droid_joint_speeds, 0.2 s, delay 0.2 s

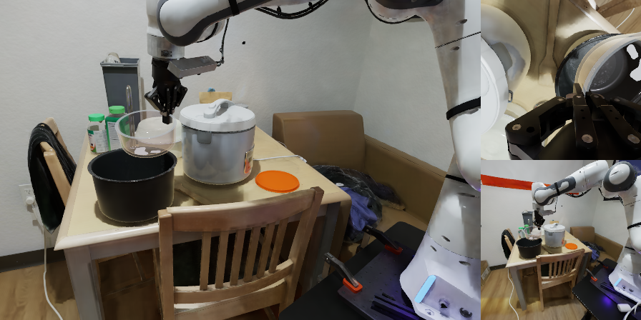R joints 12 26 15 -86 -13 118 15, 659 274 270, 14 -3 -99, -25 97 -7, 5. Camera -63 650 506, 68 -62 -40, -65 -75 5

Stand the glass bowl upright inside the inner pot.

[0.01, 0.06, 0.01, 0.09, -0.02, -0.04, -0.01, 1.00]
